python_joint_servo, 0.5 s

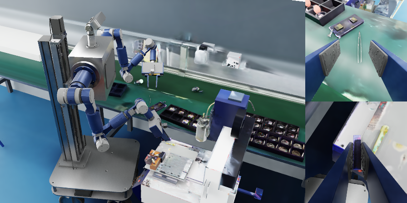R joints -86 98 62 -111 -15 89 15, 427 -120 48, 50 7 -86, 16 -99 0, 11. L joints -97 -89 62 -123 -65 132 68, 297 316 136, 6 -76 -64, -100 -8 0, 50. Camera 496 -1560 1296, -9 82 -56, 99 10 0
right.servo_j([-1.499, 1.712, 1.085, -1.945, -0.253, 1.561, 0.254])
right.gripper.move(0.011)
left.servo_j([-1.693, -1.546, 1.074, -2.148, -1.138, 2.302, 1.188])
left.gripper.move(0.050)

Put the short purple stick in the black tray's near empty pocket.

right.servo_j([-1.494, 1.717, 1.076, -1.989, -0.259, 1.611, 0.248])
right.gripper.move(0.000)
